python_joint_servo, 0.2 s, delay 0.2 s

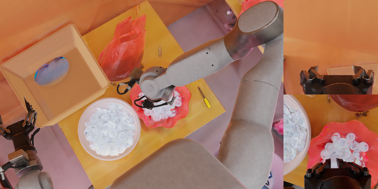R joints 24 37 -99 112 129 -31 44, 314 -215 92, 0 0 -100, 33 -94 0, 15. L joints 75 -73 -26 -117 -17 24 -1, 539 187 287, 95 -19 -25, -19 -98 1, 88. Camera 96 -15 1394, 20 -14 -97, -57 -82 0
right.servo_j([0.412, 0.649, -1.724, 1.961, 2.248, -0.544, 0.770])
right.gripper.move(0.015)
left.servo_j([1.314, -1.279, -0.446, -2.042, -0.293, 0.421, -0.013])
left.gripper.move(0.088)

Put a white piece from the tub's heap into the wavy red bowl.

right.servo_j([0.442, 0.693, -1.808, 1.933, 2.240, -0.493, 0.716])
right.gripper.move(0.000)
